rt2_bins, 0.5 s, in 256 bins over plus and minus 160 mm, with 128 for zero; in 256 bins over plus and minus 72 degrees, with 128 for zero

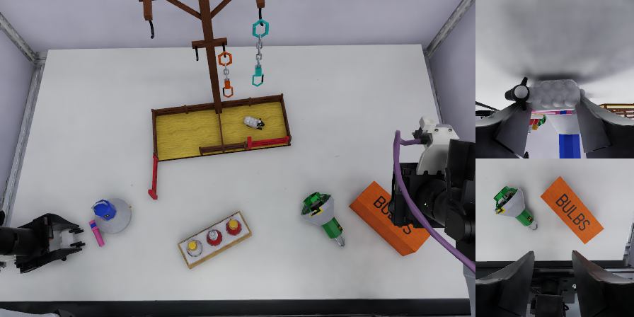R 235 -322 249, 49 1 -87, 1 -100 0, 48. L 216 372 20, 10 -34 -94, 96 28 0, 53. Camera 68 -35 899, 37 2 -93, 0 -100 -2

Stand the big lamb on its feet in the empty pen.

0 128 128 128 128 128 128 113 128 129 144 128 128 128 220
